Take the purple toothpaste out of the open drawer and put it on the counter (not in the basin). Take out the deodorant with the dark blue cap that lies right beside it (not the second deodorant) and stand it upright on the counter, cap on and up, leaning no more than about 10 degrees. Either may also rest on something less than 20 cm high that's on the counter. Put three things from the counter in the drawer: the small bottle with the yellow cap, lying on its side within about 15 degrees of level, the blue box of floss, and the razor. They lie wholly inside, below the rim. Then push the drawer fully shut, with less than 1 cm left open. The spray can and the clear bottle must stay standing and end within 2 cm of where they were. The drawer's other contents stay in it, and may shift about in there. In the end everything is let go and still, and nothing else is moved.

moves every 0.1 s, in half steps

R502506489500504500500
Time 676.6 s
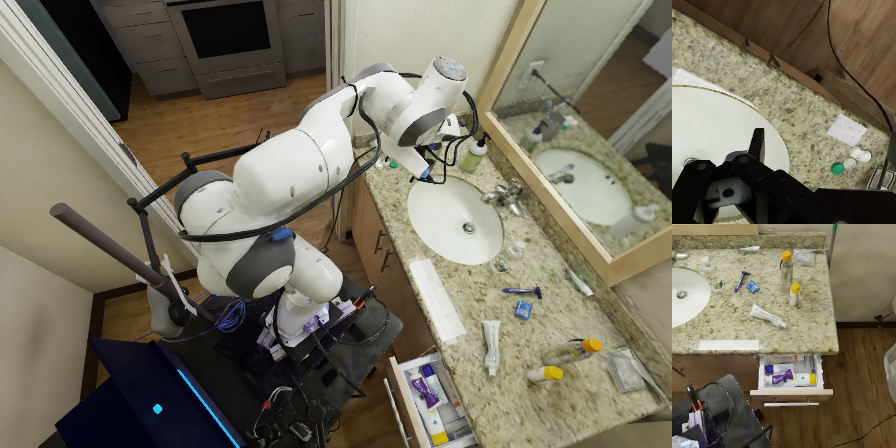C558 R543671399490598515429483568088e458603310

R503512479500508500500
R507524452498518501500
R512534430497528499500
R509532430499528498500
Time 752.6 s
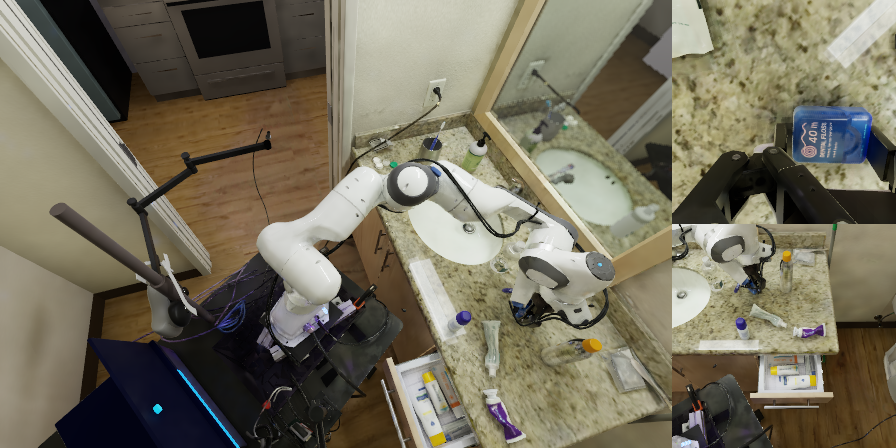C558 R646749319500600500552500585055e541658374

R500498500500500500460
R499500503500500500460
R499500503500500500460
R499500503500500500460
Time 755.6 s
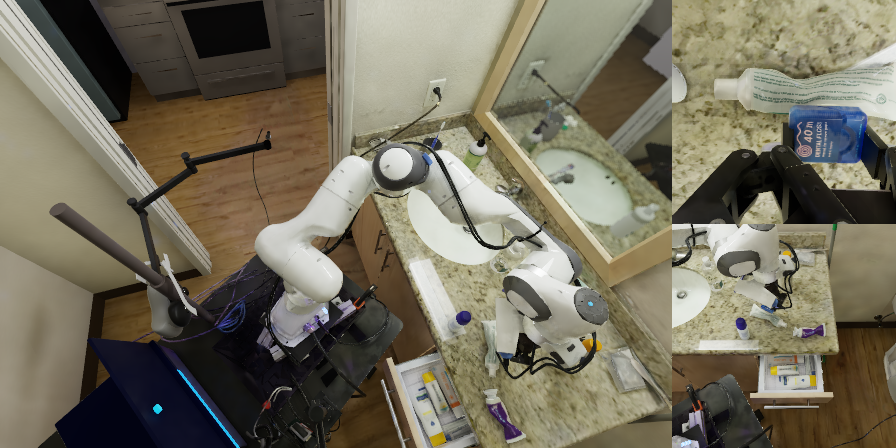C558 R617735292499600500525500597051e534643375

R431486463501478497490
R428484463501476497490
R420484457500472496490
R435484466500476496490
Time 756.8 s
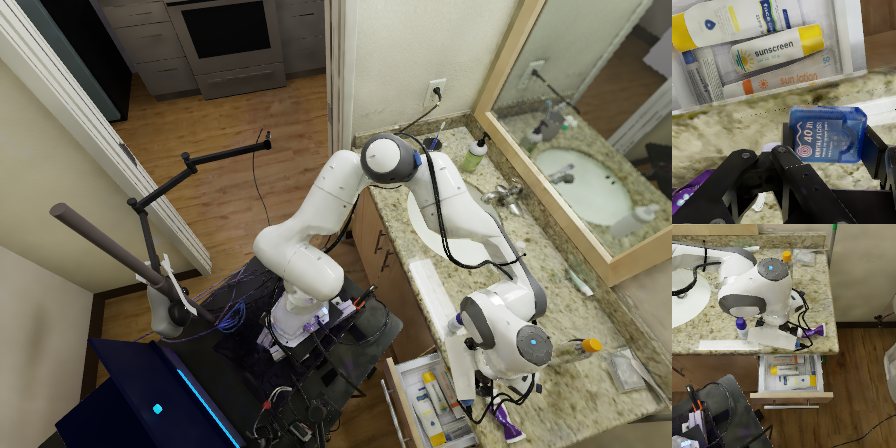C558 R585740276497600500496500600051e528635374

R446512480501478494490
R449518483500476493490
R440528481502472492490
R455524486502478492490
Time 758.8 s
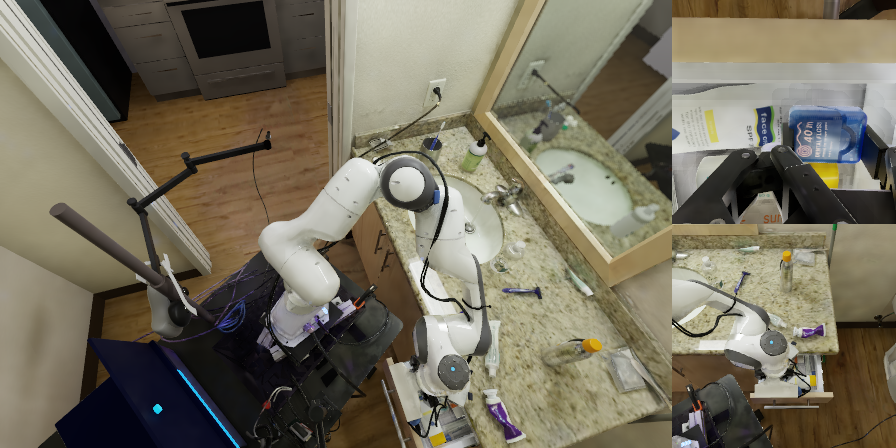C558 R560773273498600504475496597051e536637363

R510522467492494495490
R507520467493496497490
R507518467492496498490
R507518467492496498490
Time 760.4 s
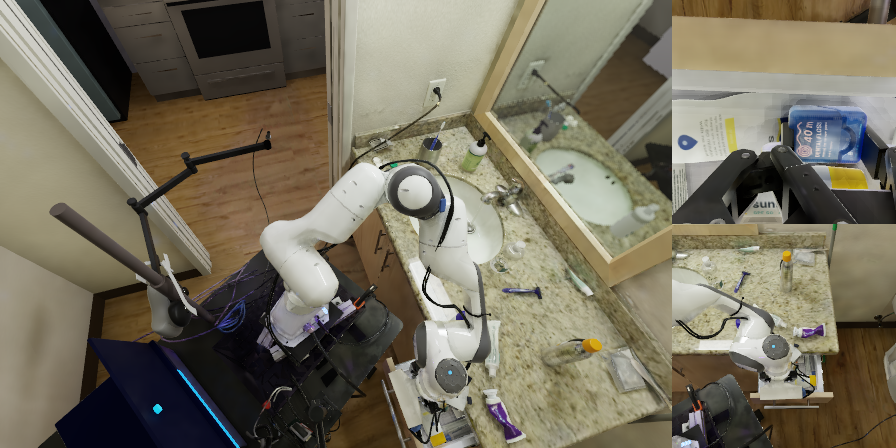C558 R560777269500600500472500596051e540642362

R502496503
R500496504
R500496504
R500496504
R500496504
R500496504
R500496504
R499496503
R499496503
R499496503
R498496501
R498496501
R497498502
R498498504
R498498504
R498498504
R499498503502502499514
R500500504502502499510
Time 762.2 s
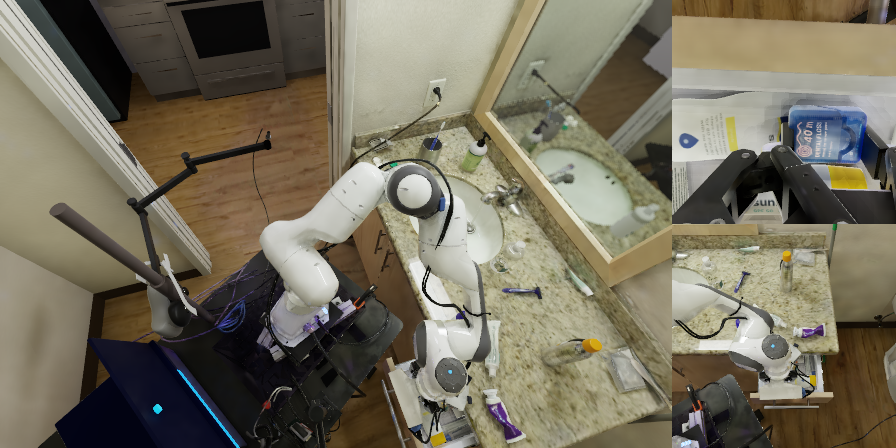C558 R560777269500600499472501596052e540642362

R502500503502502499510
R502500503502502499507
hold
hold
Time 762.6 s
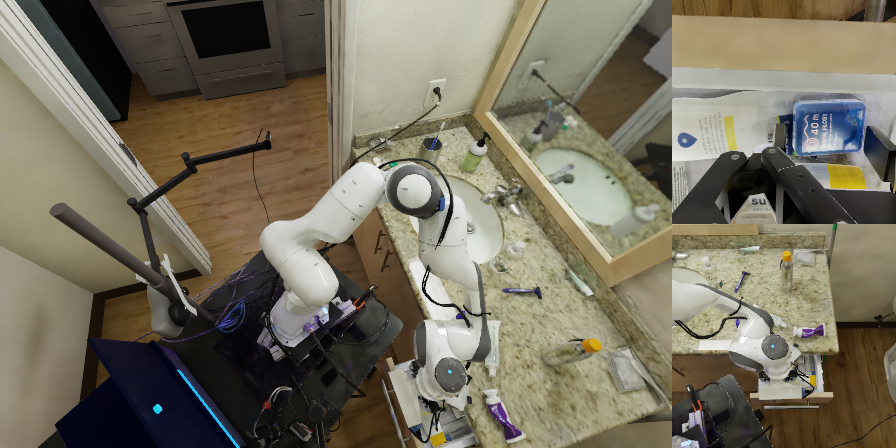C558 R560777269500600500473500596060e540641362

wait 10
R500494500
R500486500
R500460500
R500436500
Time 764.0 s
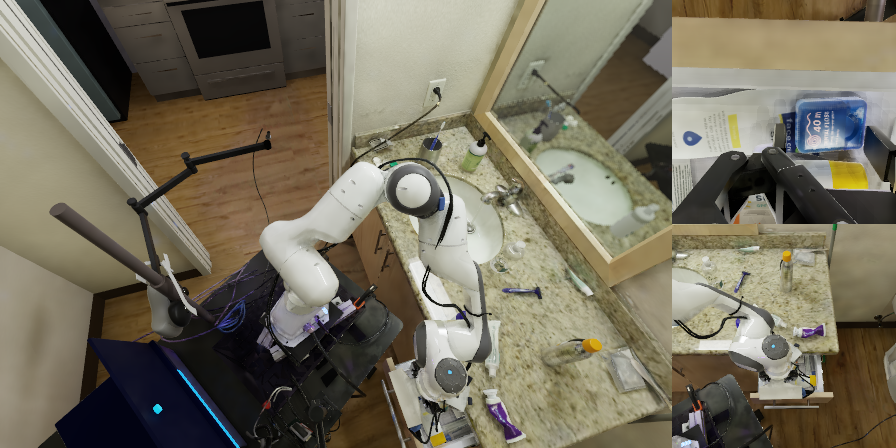C558 R561775268501600499474501596060e539640363

R503402505
R506378513
R530372521504500502500
R551376527504502502500
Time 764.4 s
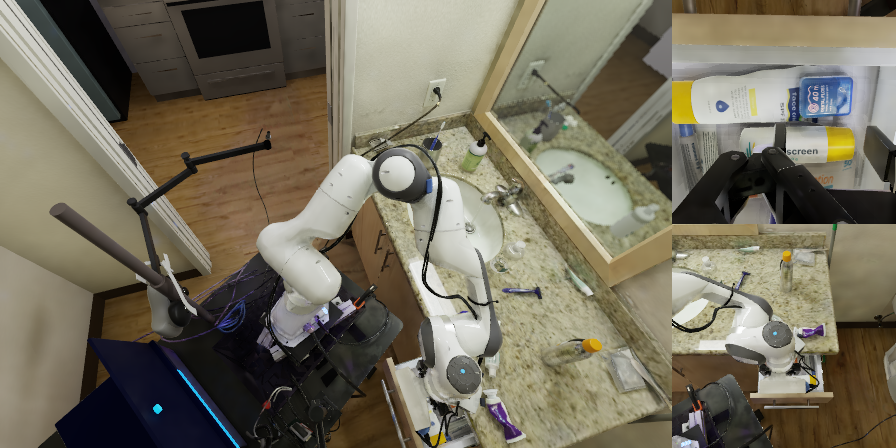C558 R563759268501600500475500597060e532633366

R583392530504506502500
R610404527501508502500
R616418521499506503500
R610430515498504504500
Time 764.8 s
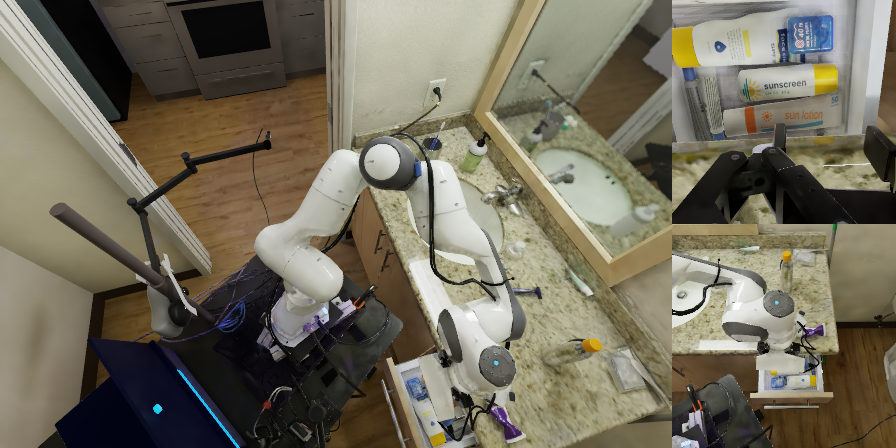C558 R577745273502600503480497598060e527629368

R600436511499504506500
R570452505497502507500
R569458508497502507500
R571462511497504507500
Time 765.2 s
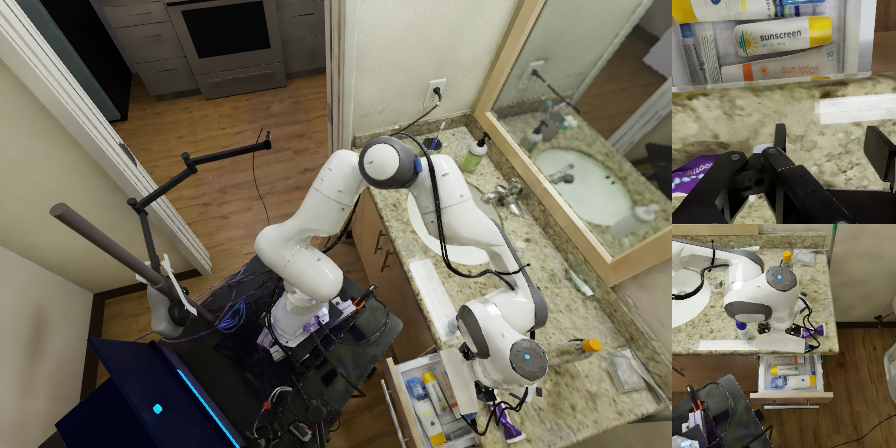C558 R588739276503600505483495598060e527629368

R583462518495504508500
R589466528495504508500
R592476536494504509500
R591486541495504510500
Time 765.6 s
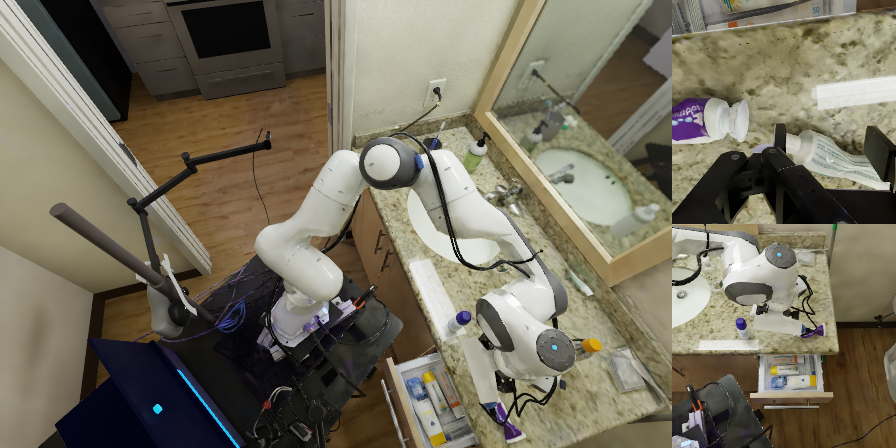C558 R600733281505600508487493599060e528629367

R565496527493502512500
R563502528491502513500
R566504529491502513500
R577504538491504513500
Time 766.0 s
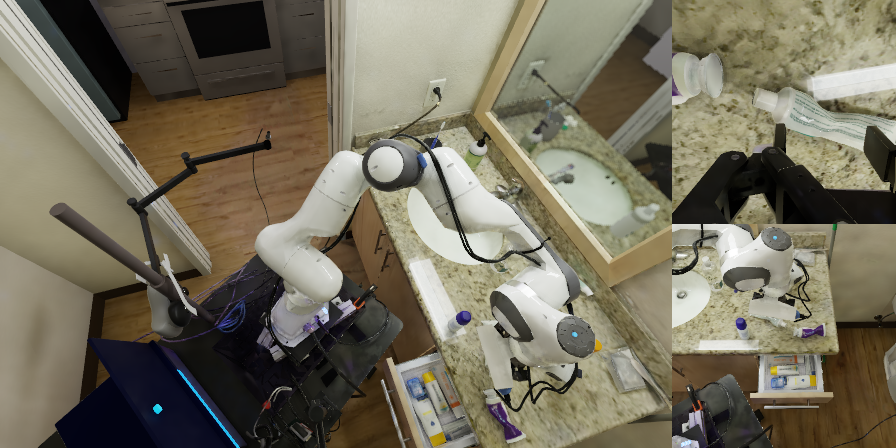C558 R610731288505599509491491599060e529630367

R563506531491502513500
R566508531491502513500
R568510535491502513500
R578510543491504513500
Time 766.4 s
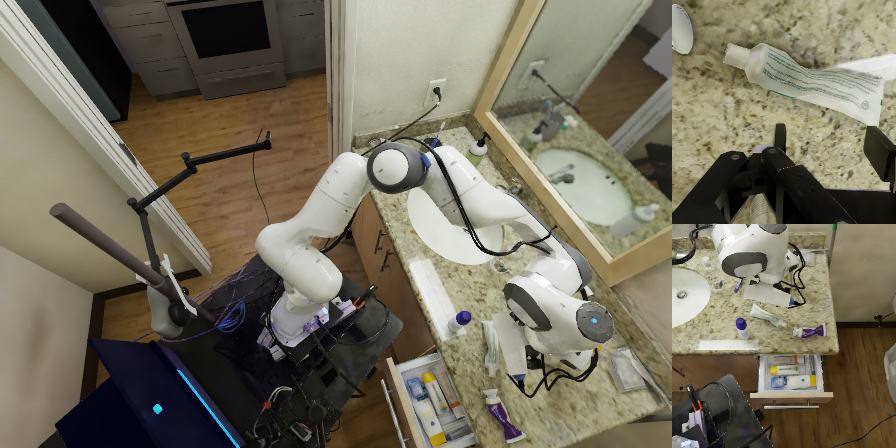C558 R619729294505599510494490599060e531633367

R564512533490502511500
R565516539490502511493
R564518544490502511493
R574518555493504512493
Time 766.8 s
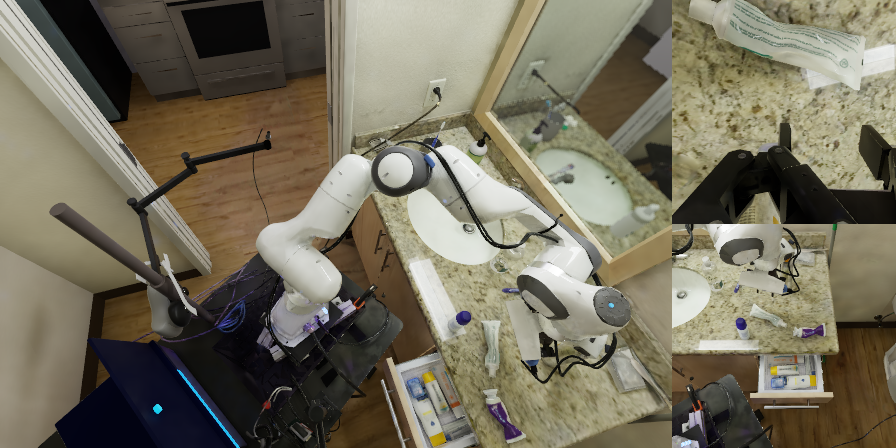C558 R629728300505599510497490599054e533635367

R559522543493502512500
R556524550493502512492
R553528556492502510492
R560530571492504510492
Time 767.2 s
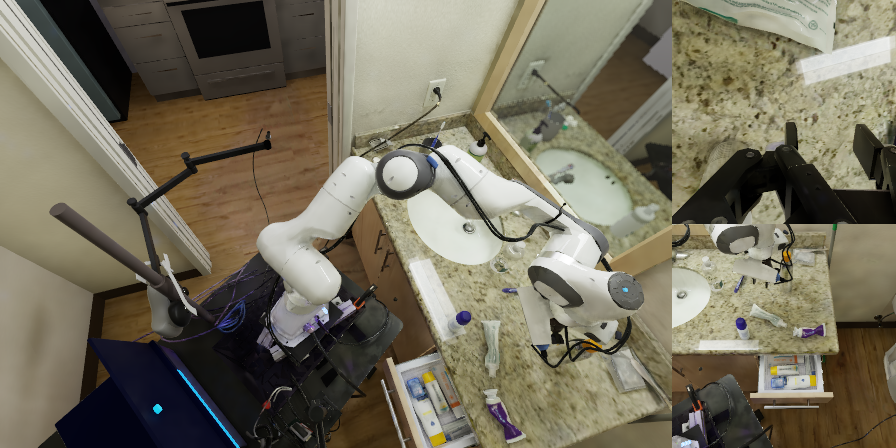C558 R636726308504599510501490599046e535638367

R547530558492502510500
R547534565492502510492
R546536571494504509492
R547538579495504510492
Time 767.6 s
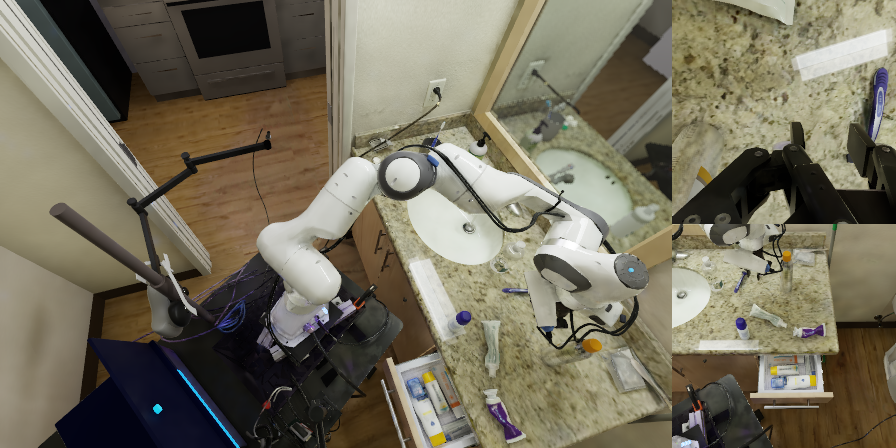C558 R643726317504599510504490599038e536640368

R540538569494502509500
R536538563494502509500
R530540554495502508500
R526540552495502508500
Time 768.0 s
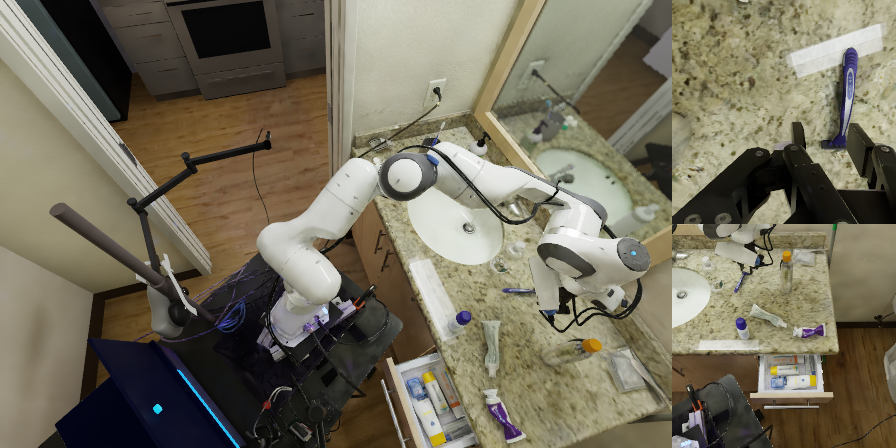C558 R648725325504599510507489599037e537642369

R523542547495500508500
R520542542495500508500
R518542536495500508500
R514544529494498509500
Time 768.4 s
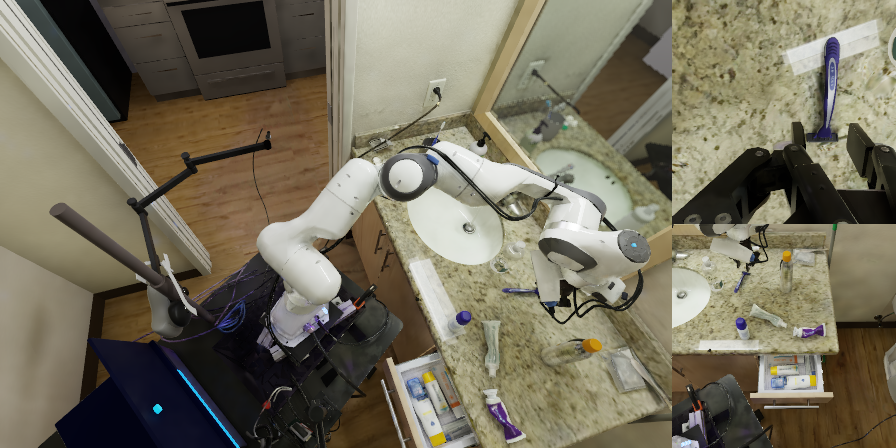C558 R650725329505599511508489599037e537643370

R513544527494498509500
R511544528494498509500
R512544530497500509500
R512544530497500509500
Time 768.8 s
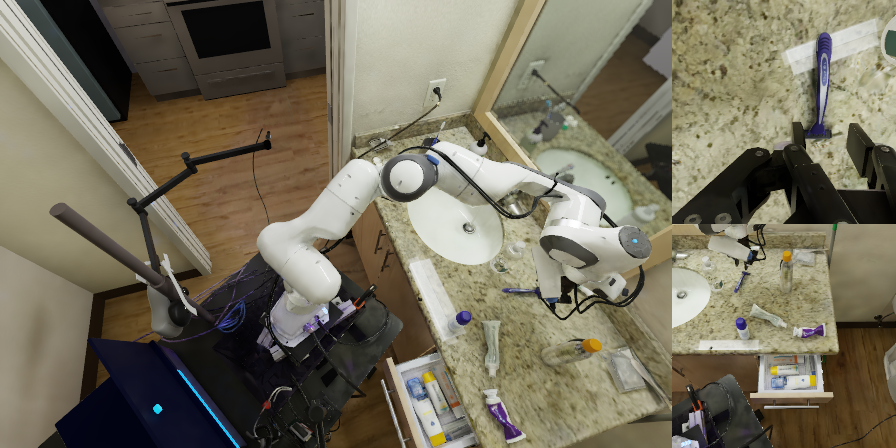C558 R651725332504599511509489599037e537644370

R510546527495498508500
R507546522495498508500
R505546518494498509500
R504546517494498509500
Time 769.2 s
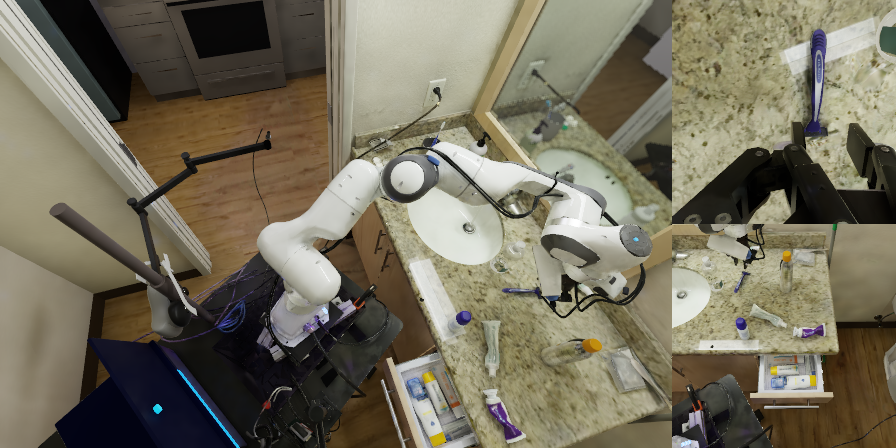C558 R652725332504599511509489599037e538645369

R504546517494496509500
R503546515495496508500
R503542512495498508500
R502534506494498506500
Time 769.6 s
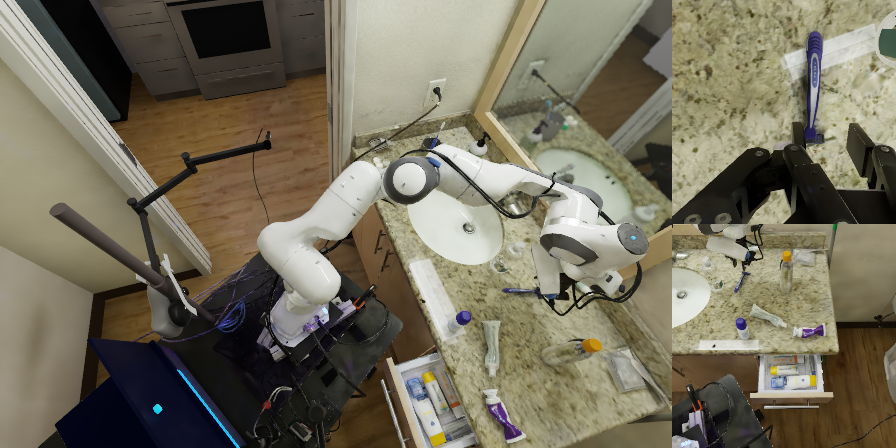C558 R652729335501599510508490599037e539647370

R500520500
R501506497
R499494498
R497488499
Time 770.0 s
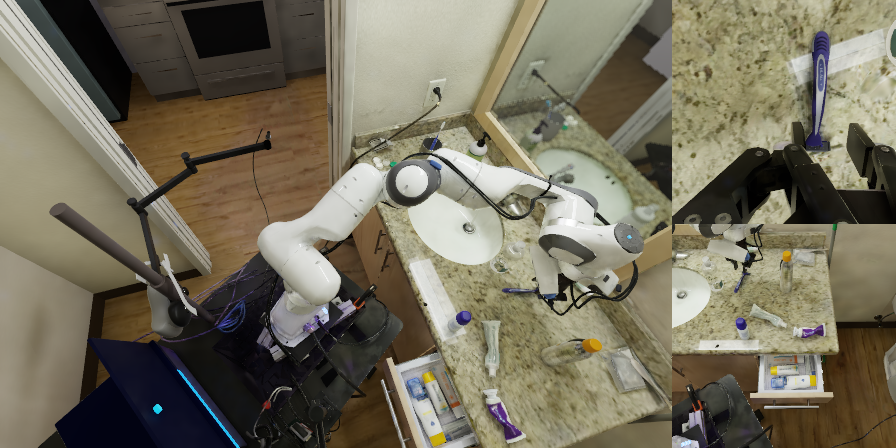C558 R653732334500600508508493599037e540650370

R497488499
R497490502
R495492503
R496494505
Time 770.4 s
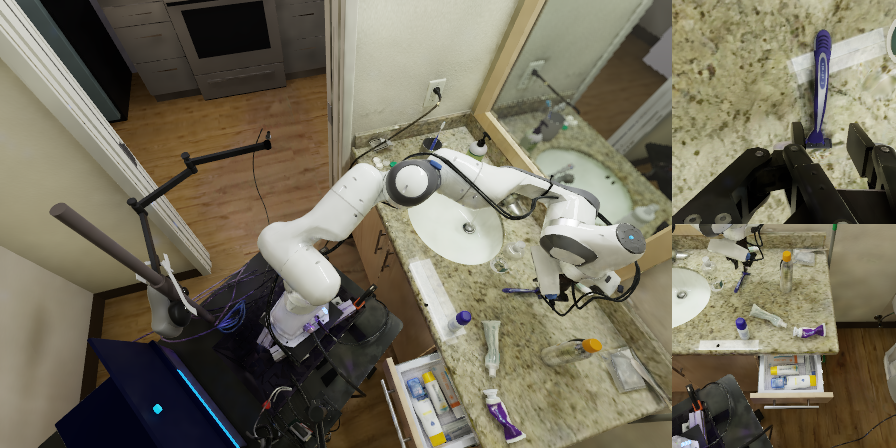C558 R653731334500600508508492599037e540650370

R496496505
R496496505
R495498503
R495502503
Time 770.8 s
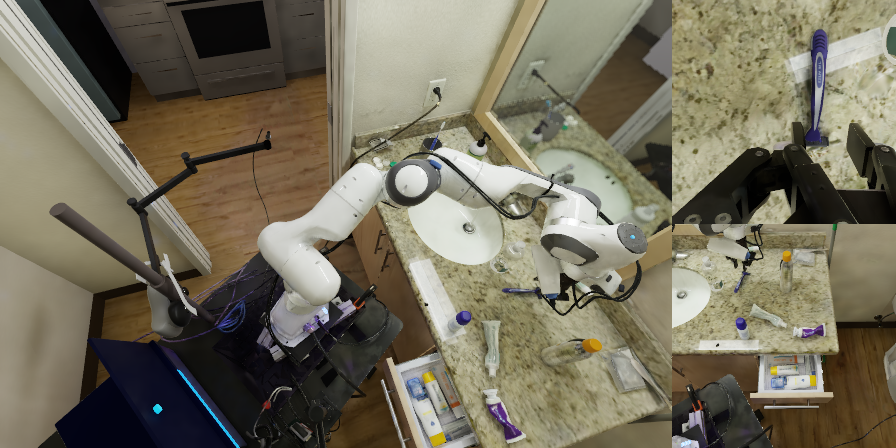C558 R653730334500600508508492599037e540649370

R494502502
R494504502
R494504502
R496504500
hold
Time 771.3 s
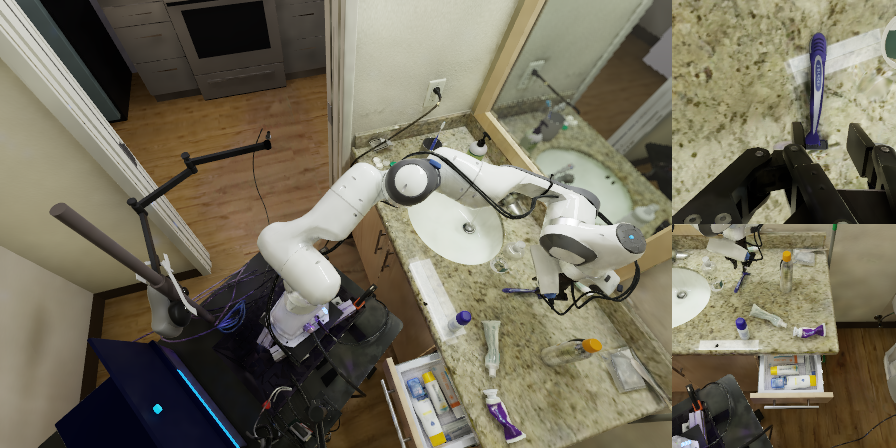C558 R652731335500600509508492599037e540649370

hold
hold
hold
R503506501
R504514502
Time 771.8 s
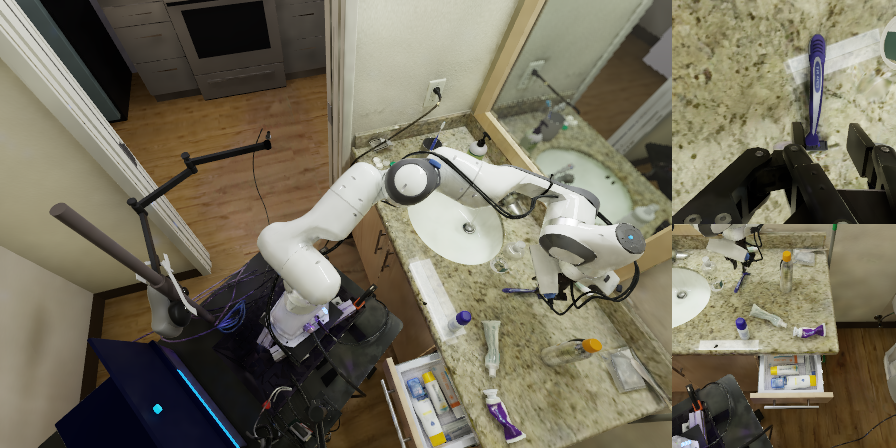C558 R652731335500600509508491599037e540649370

R505532504
R505548504
R505558504
R506562501
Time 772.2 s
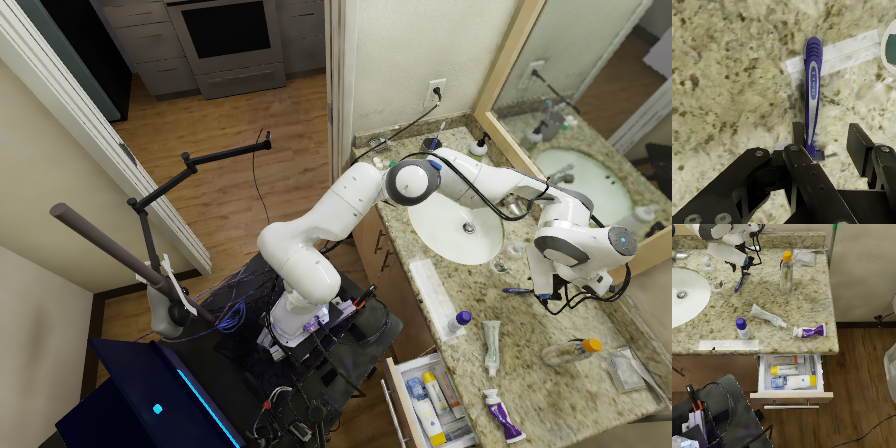C558 R652736337500600510508490599037e540650371

R508558497
R509546492
R511540488
R511536488
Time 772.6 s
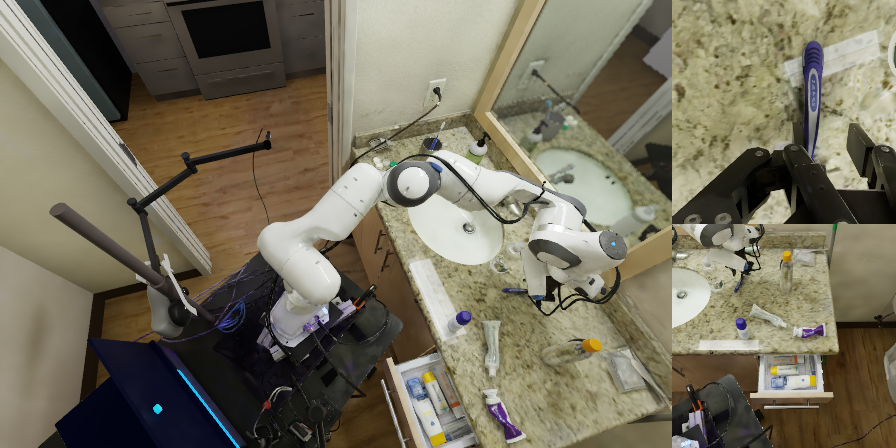C558 R651741338500599510509490599037e540652371

R512534490
R512536490
R511536488
R511536488
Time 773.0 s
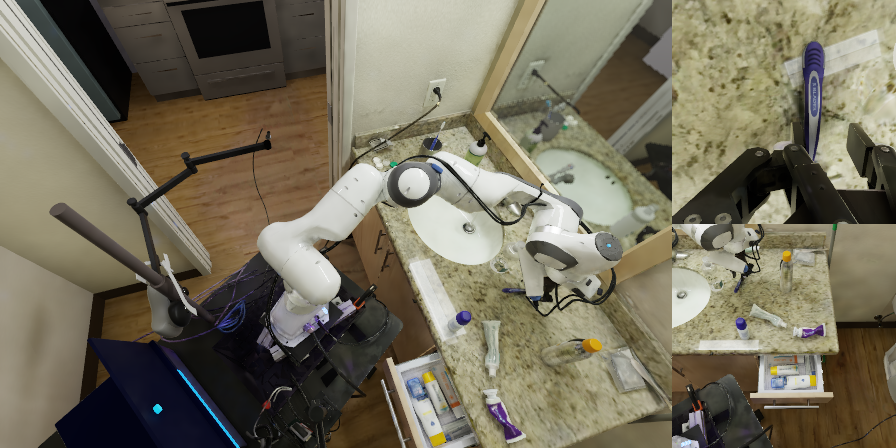C558 R651744338500599510509490599037e540653372

R511534488
R512528485
R512524485
R512518485
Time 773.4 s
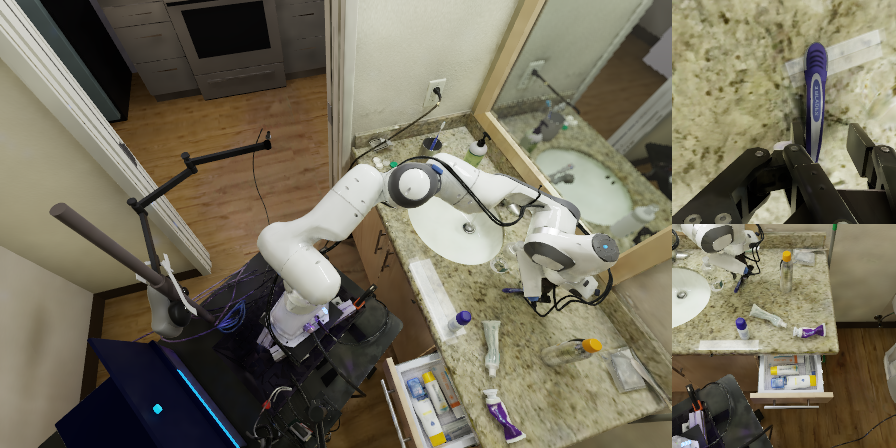C558 R651746338500600510509490599037e541654372

R512516485
R512516485
R510514486
R509510487
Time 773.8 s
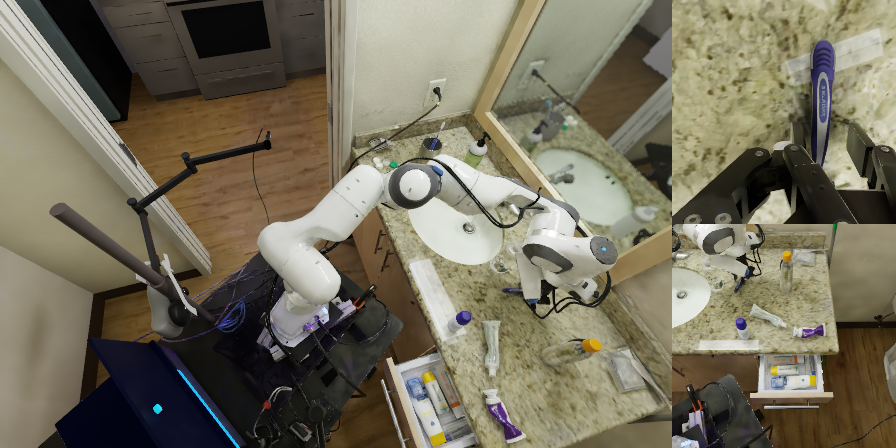C558 R652748337500600510508490599037e541655372

R509504492
R508498497
R507496500
R502496503
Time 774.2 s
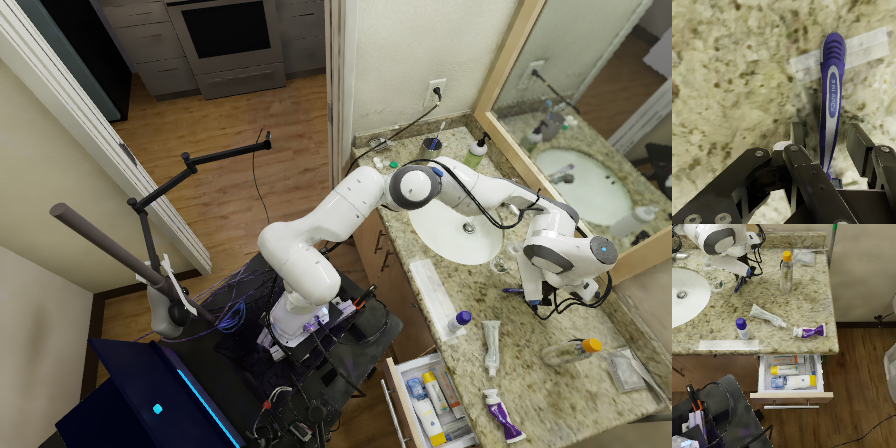C558 R653748336501600508507492599037e542657372

R499496503
R497498502
R496500500
R496500500
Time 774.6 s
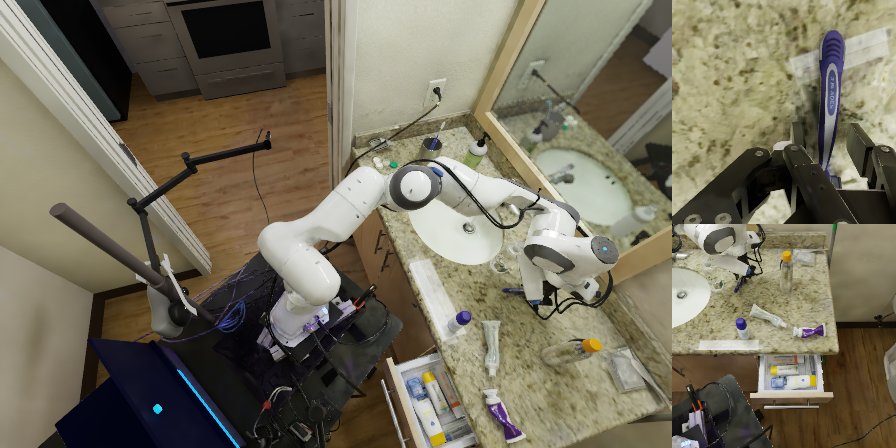C558 R653748336501600508507492599037e542657372

hold
hold
hold
hold
R499498503502502499462
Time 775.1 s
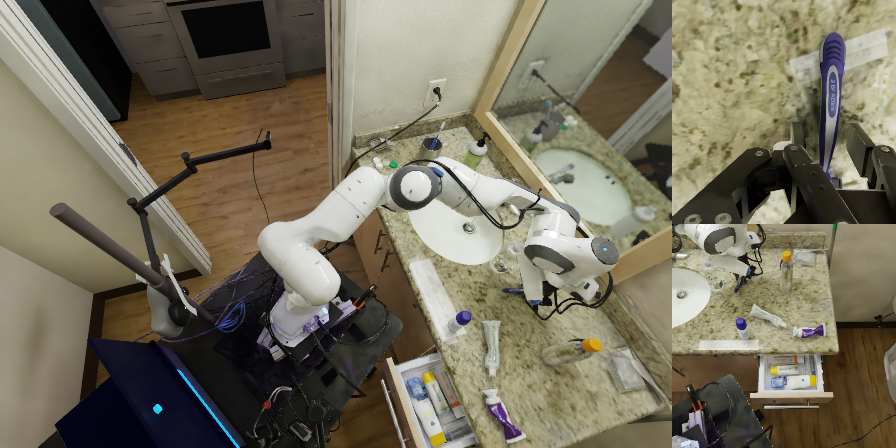C558 R653748336500600508507492599037e542657372

R499498503502502499462
R499498503500502500462
R498498501500502500478
R498498501500502500488
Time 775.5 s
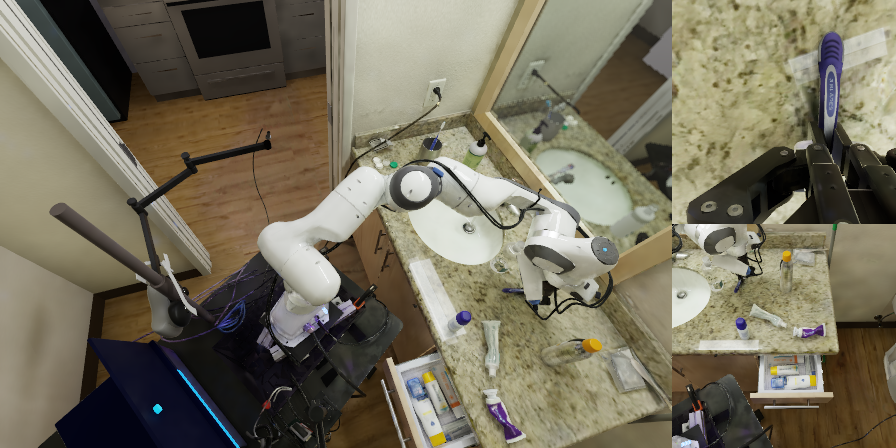C558 R653748336500600509508491599012e542657372

R498498501500502500488
R498498501500502500488
hold
hold
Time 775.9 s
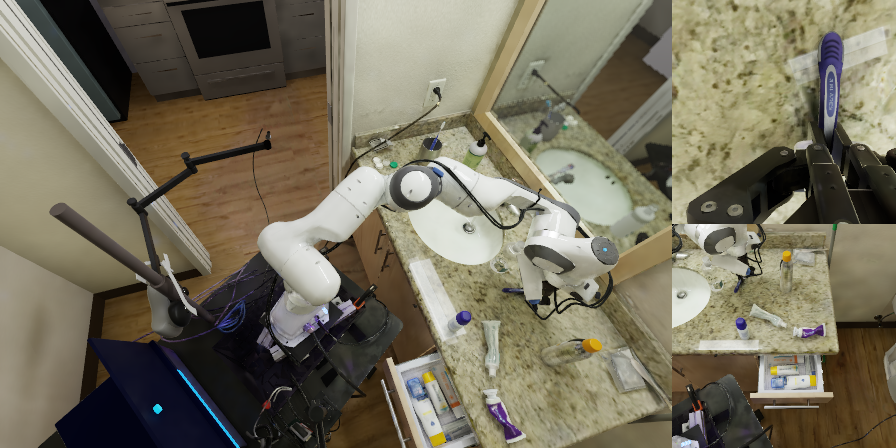C558 R653748336500600509509491599012e542657372

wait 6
R498490501
R499480498
R495456492
R490434485500502500490
R471422462501510502490
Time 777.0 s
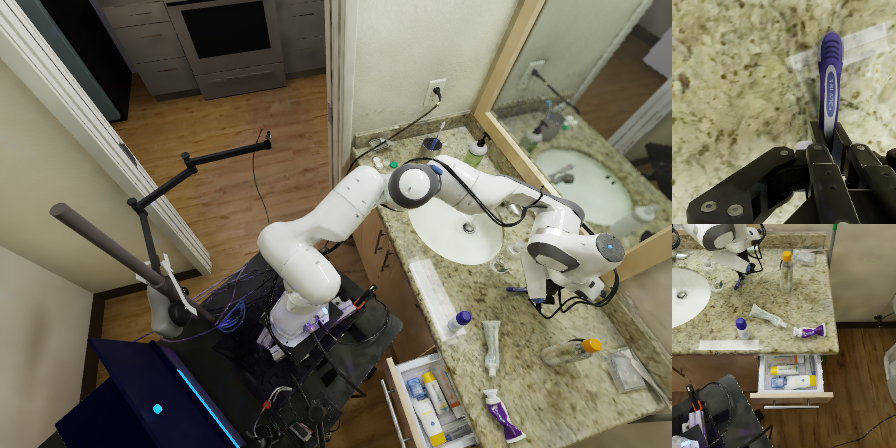C558 R654742335502600508510492599012e541655372

R455420441501518502490
R438440426502524503490
R430460421502526503490
R426476422502526503490
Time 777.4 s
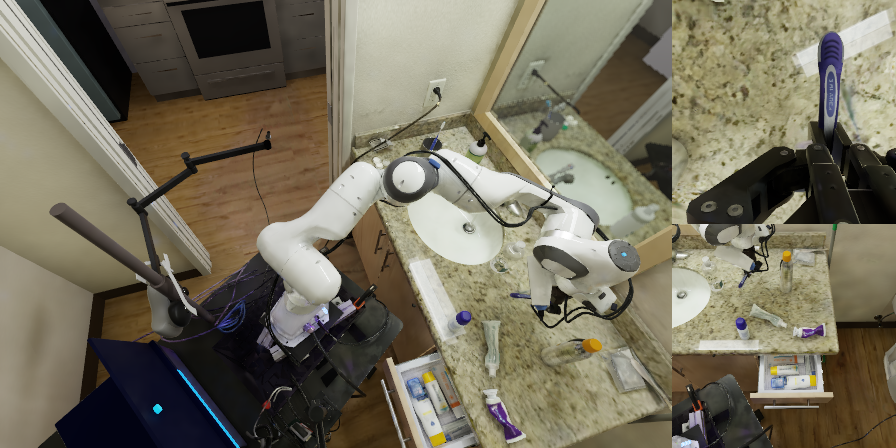C558 R648733324503600508521491597012e539649371

R441488445500518504490
R442490447499520503490
R442488447499520503490
R437484436498524501490
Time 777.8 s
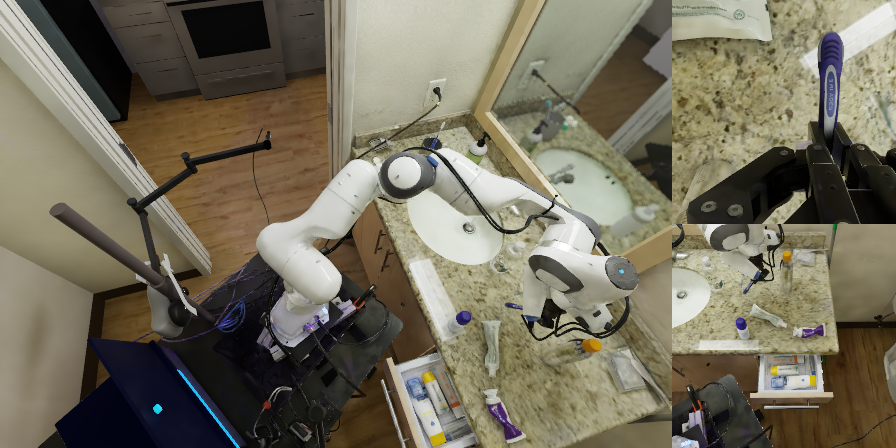C558 R641731314503600509532491594012e537646372

R448486448498518501490
R445484448500520500490
R442486447500522500490
R435484440500524500490
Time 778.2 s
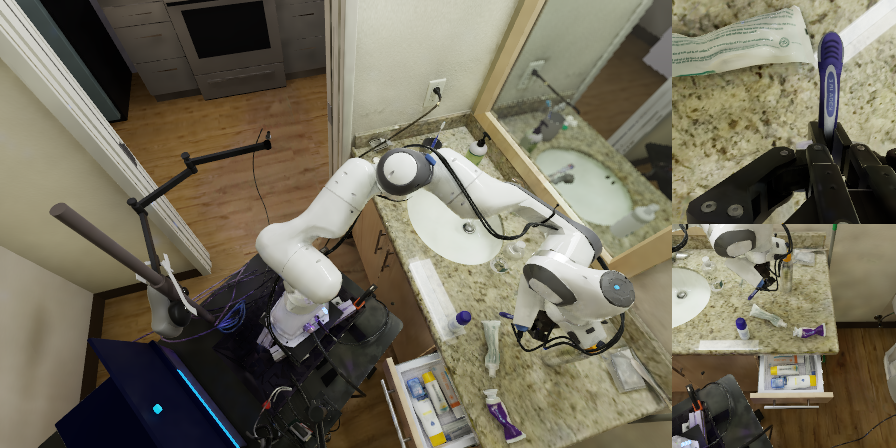C558 R633730305503600508543491590012e536644372

R446486454499518498490
R444488453499518498490
R440488451499520498490
R431488445499524498490
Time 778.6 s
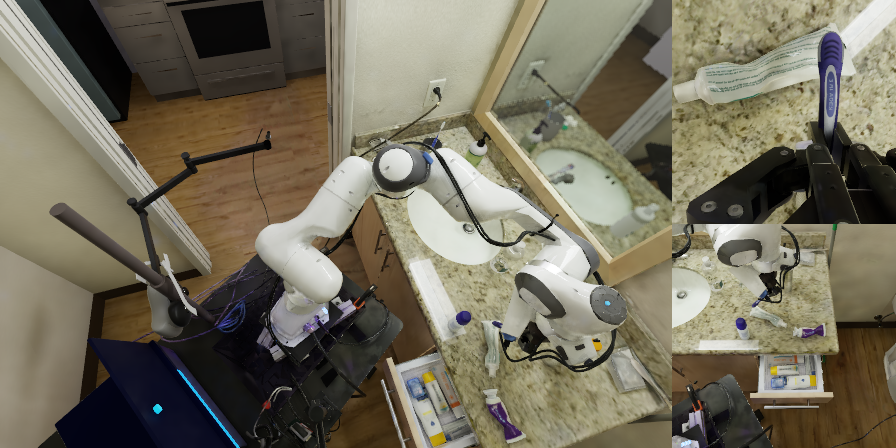C558 R624729297504600508553491585012e534641372

R446488456499520498490
R445486455499520498490
R444486453499520498490
R436484446499524498490
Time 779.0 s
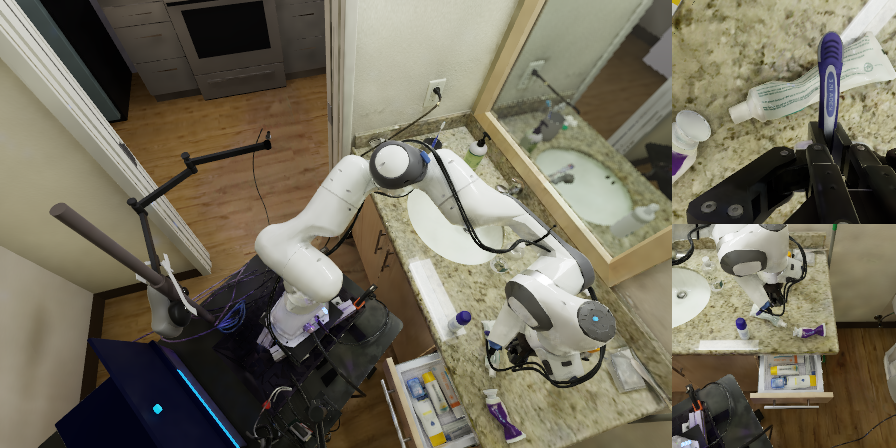C558 R615728289504600507562492578012e533640373

R448486457499518498490
R447486455501518497490
R445486452501520497490
R438484445501524497490
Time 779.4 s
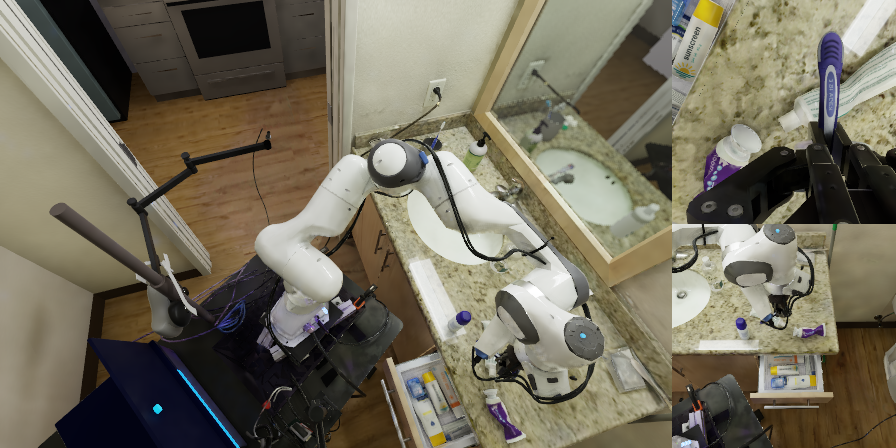C558 R606727281505600506570492571012e533639372

R453486457501518497490
R450494456501520497490
R448502453501522497490
R441506445499524498490
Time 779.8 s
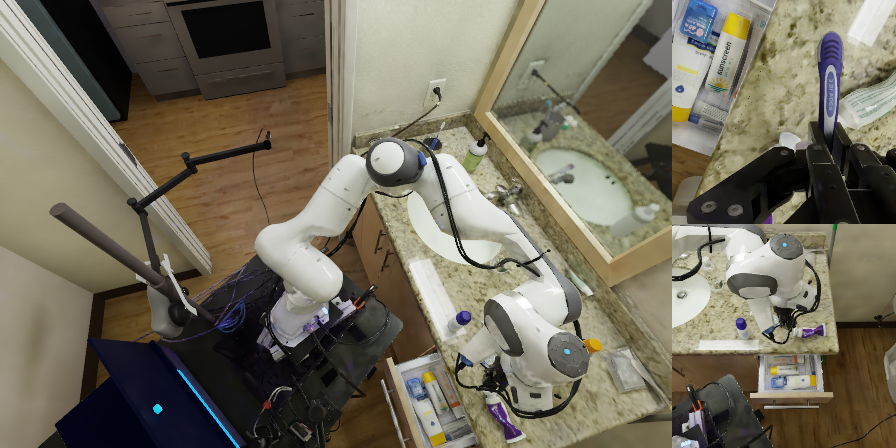C558 R597727274505600506578493562012e532638372

R436518441500526496490
R435528444500528496490
R436536446500528496490
R459526462500520496490
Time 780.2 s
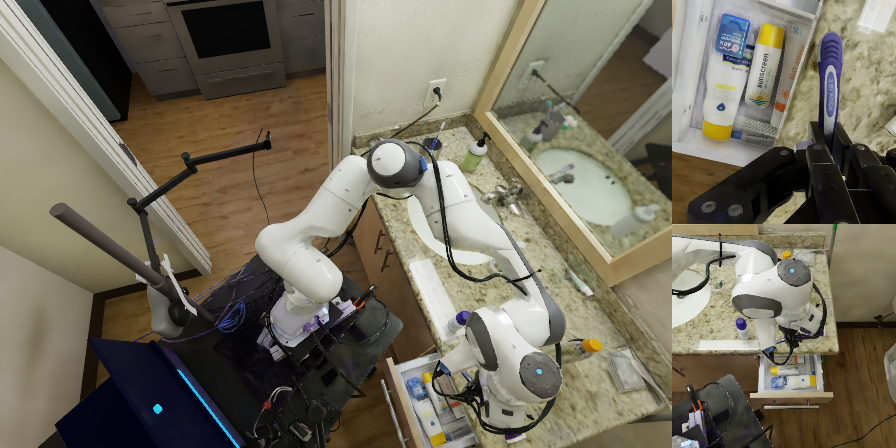C558 R585732267505600505586493550012e533638370

R463532462498520494490
R462538460497520495490
R452546452497524495490
R461538458498520497490
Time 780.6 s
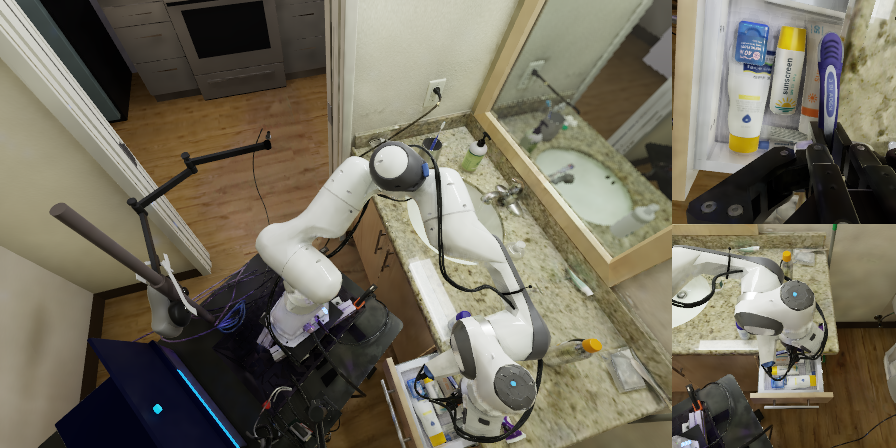C558 R577737263507600505591492541012e534638369

R460544457496520498490
R462550456496520498490
R465554456496518498490
R470570460494516499490
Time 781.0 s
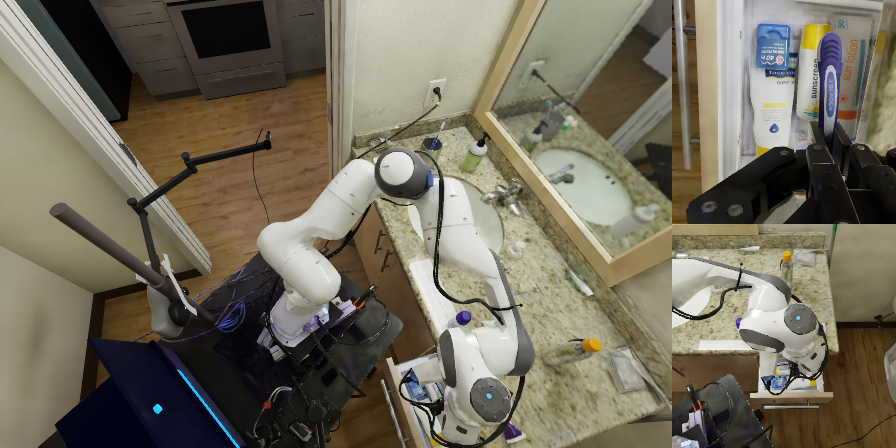C558 R570745259508600505595490531012e537639366

R476580463494512499490
R487566468494506502490
R492572472494500502490
R499570472491498501490
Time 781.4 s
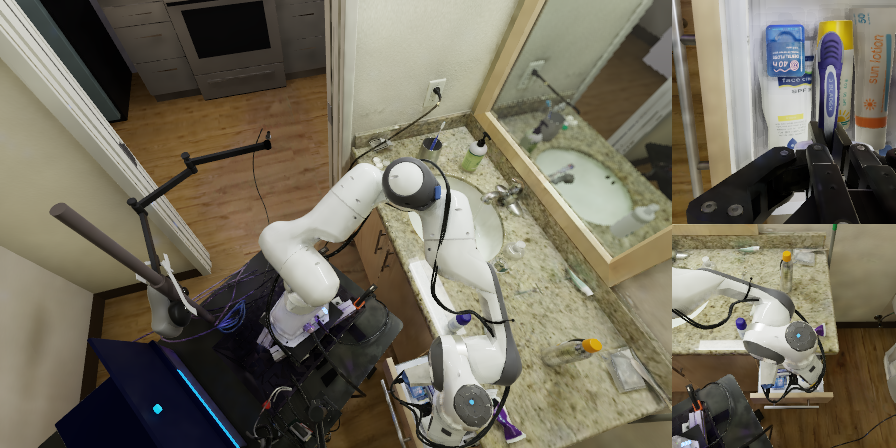C558 R567755258509599506596490525012e540642363

R503558472493496500490
R503554472492494503490
R505548471494492502490
R509544470493492500490
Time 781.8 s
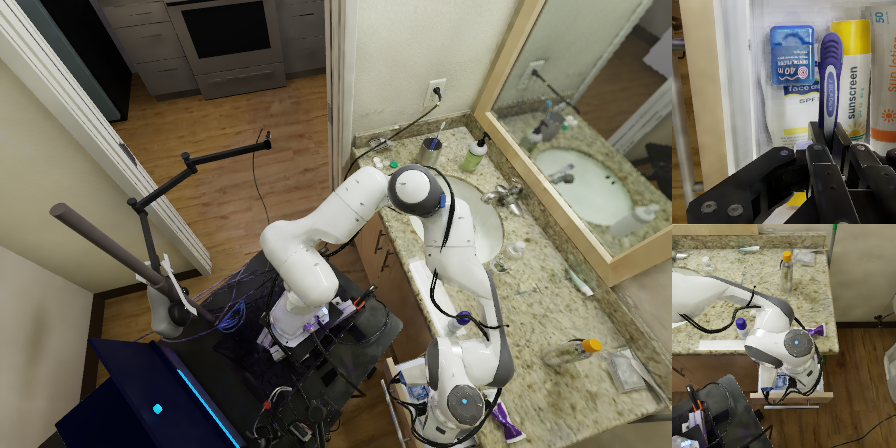C558 R567763258508600505597491524012e542646362

R509536470493494500490
R509532470493494500490
R509528473493494500490
R509526473493492500490
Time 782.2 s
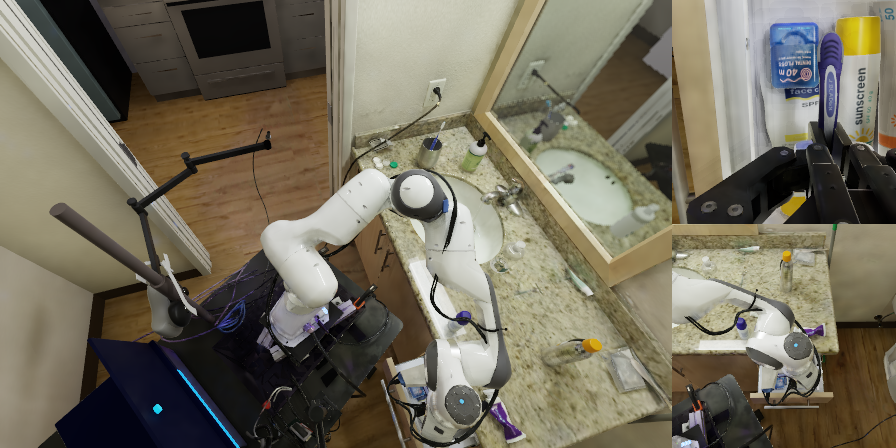C558 R567767258508600505597491524012e544648361

R509526473494492499490
R508524471494492499490
R508524471494494499490
R506524472493494500490
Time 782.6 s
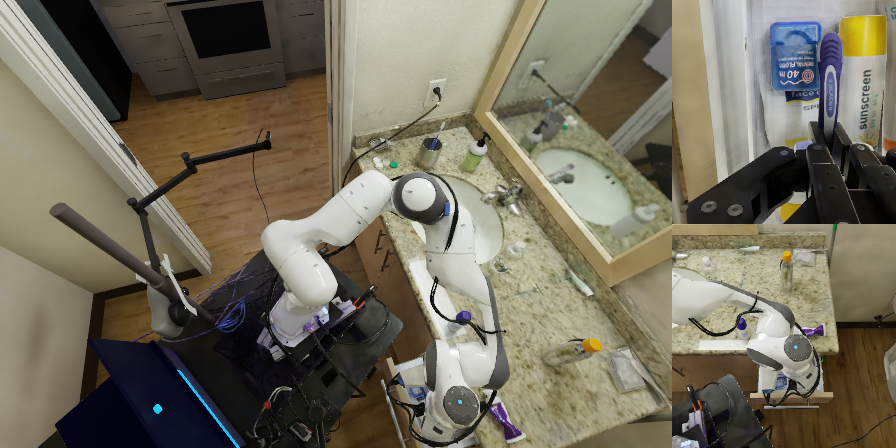C558 R567770258508600505597491524012e544649360

R506520472493494500490
R507516474493494500490
R507512474494494499490
R507508474494494499490
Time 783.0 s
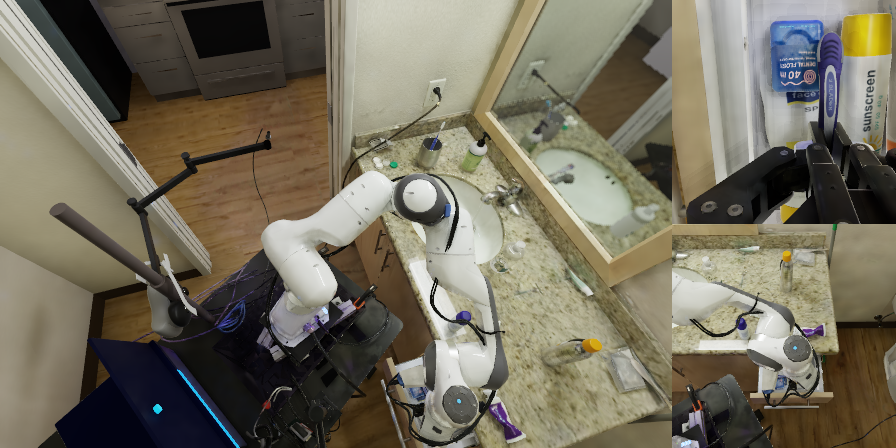C558 R567771258508600504597491524012e545650360

R507508474494494499490
R507508474494492499490
R505508478496494500490
R502506484
